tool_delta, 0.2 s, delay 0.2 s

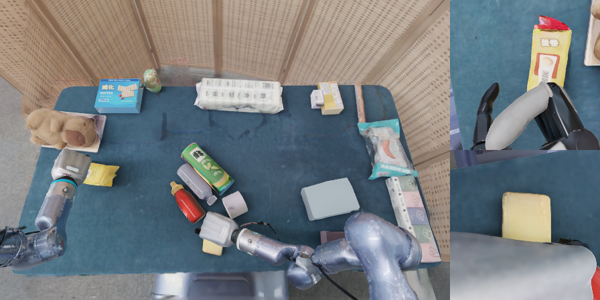R -29 831 31, -3 97 -25, -99 0 14, 88, tips -33 81 128, -50 156 132, -43 84 83, -61 79 76, -73 80 61. L -454 721 189, -27 95 -15, 7 17 98, 84, tips 20 81 133, 32 154 141, 29 76 82, 46 81 73, 59 83 56. Camera 858, 0 93 36, 100 0 0

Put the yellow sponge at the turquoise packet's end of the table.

R500499512500500500497i500500500 L500500500500500500504i500500500
